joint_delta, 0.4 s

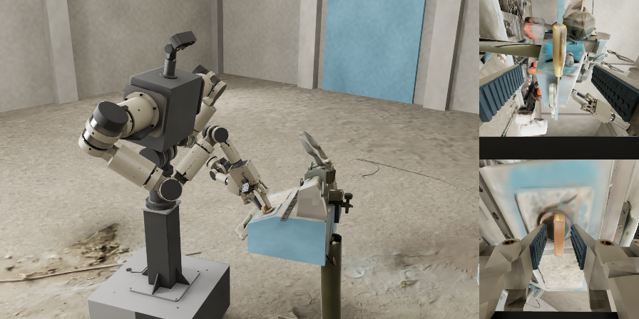R joints 155 -106 53 84 14 -106 -39, 496 -192 871, 45 21 -87, -89 10 -44, 28. L joints -68 -102 112 -91 -142 27 75, 364 129 760, 87 -49 2, 0 5 100, 74. Camera 983 -1730 1634, -33 88 -34, 94 35 0

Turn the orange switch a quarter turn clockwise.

R471483500513444510637489 L500500500500500500500501
